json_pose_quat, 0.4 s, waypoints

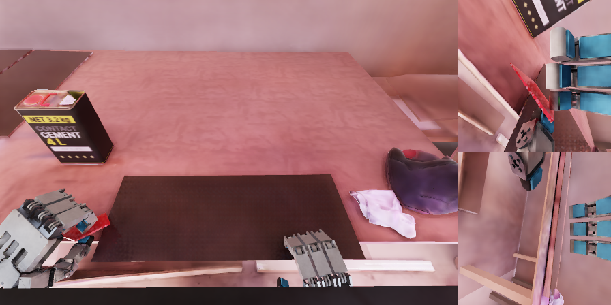R 284 -154 10, 70 9 -71, -67 40 -62, 70, tips -101 -54 142, -118 -138 144, -92 -157 141, -65 -174 139. L 359 337 77, 60 -16 -78, 77 -11 62, 0, tips -98 76 128, -81 86 112, -49 88 90, -24 102 80. Base. Head 0 47. Camera 128 1 603, 68 -1 -73, -1 -100 1
{"right": {"position": [0.284, -0.154, 0.010], "rotation": [0.342, -0.518, 0.764, -0.174], "gripper": 0.070, "thumb": [-0.101, -0.054, 0.142], "index": [-0.118, -0.138, 0.144], "middle": [-0.092, -0.157, 0.141], "ring": [-0.065, -0.174, 0.139]}, "left": {"position": [0.359, 0.337, 0.077], "rotation": [0.272, 0.721, 0.608, 0.190], "gripper": 0.000, "thumb": [-0.098, 0.076, 0.128], "index": [-0.081, 0.086, 0.112], "middle": [-0.049, 0.088, 0.090], "ring": [-0.024, 0.102, 0.080]}, "base": [0.000, 0.000, 0.000], "head": [0.000, 0.819]}

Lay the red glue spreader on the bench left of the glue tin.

{"right": {"position": [0.284, -0.154, 0.009], "rotation": [0.342, -0.518, 0.765, -0.173], "gripper": 0.071}, "left": {"position": [0.398, 0.492, 0.070], "rotation": [0.225, 0.671, 0.683, 0.181], "ring": [-0.024, 0.102, 0.079]}, "head": [0.000, 0.817]}
